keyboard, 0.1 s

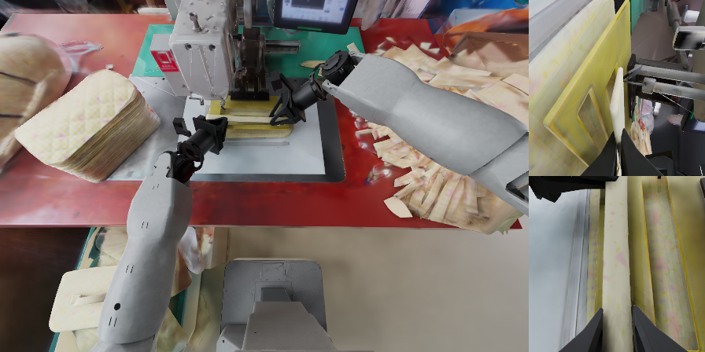R 29 471 359, -73 68 -13, 1 20 98, 23. L -120 468 352, 42 30 86, 8 -95 29, 3. Camera 516, 0 94 35, 100 0 0

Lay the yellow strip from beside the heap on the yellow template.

R> x5 L> r1 x3
